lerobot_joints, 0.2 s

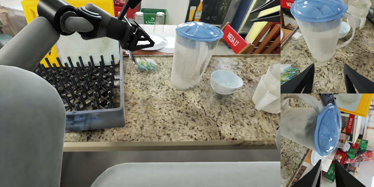R joints 9 93 46 -107 32 -50 -60, 496 -273 326, 50 69 -53, 30 43 85, 19. L joints -30 52 -8 -134 54 48 -41, 501 28 250, 25 -88 -41, -96 -27 0, 44. Torso joints 628. Base. Camera 63 60 447, 71 -1 -71, -1 -100 1
{"right_j1.pos": 8.7, "right_j2.pos": 93.1, "right_j3.pos": 46.3, "right_j4.pos": -106.9, "right_j5.pos": 31.6, "right_j6.pos": -49.6, "right_j7.pos": -60.5, "right_grip.pos": 21, "left_j1.pos": -30.3, "left_j2.pos": 52.0, "left_j3.pos": -7.9, "left_j4.pos": -133.6, "left_j5.pos": 54.4, "left_j6.pos": 48.3, "left_j7.pos": -41.5, "left_grip.pos": 49, "t1.pos": 628.4, "forward.pos": 0.0, "left.pos": 0.0, "turn_left.pos": 0.0}

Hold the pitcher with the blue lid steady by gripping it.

{"right_j1.pos": 10.1, "right_j2.pos": 91.2, "right_j3.pos": 46.4, "right_j4.pos": -107.8, "right_j5.pos": 28.8, "right_j6.pos": -49.9, "right_j7.pos": -56.9, "right_grip.pos": 22, "left_j1.pos": -29.1, "left_j2.pos": 50.1, "left_j3.pos": -11.8, "left_j4.pos": -133.6, "left_j5.pos": 50.7, "left_j6.pos": 45.5, "left_j7.pos": -42.8, "left_grip.pos": 50, "t1.pos": 628.4, "forward.pos": -0.3, "left.pos": -0.1, "turn_left.pos": 0.0}
